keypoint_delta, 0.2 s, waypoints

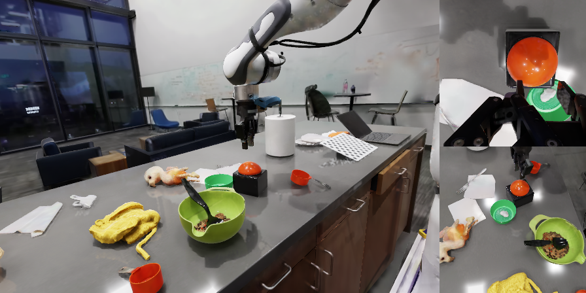R 91 213 803, -1 100 1, -56 0 -83, 45. Camera 397, -2 25 97, 100 8 0

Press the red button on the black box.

R502462496527501532479500466
